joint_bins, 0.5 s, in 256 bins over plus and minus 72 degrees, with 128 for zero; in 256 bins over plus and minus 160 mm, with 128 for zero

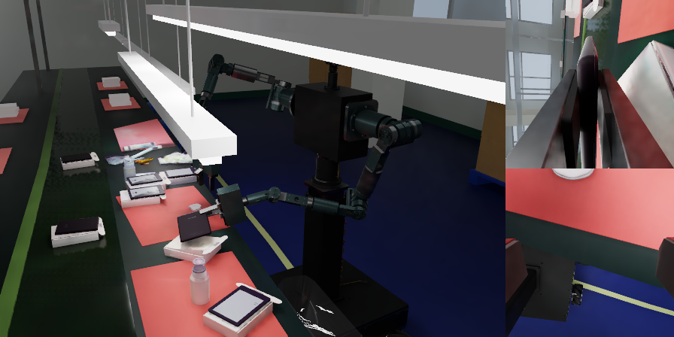R joints 17 69 119 83 -56 42 27, 503 -299 86, 0 0 -100, 18 -98 0, 78. L joints -87 -112 128 -89 58 29 43, 664 39 121, 93 -31 -22, -25 -7 -97, 8. Torso joints 25. Base. Camera 1286 1516 883, -46 -82 -34, -87 49 0

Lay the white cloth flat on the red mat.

128 128 128 128 128 128 128 249 128 130 128 131 131 127 123 0 128 128 128 128
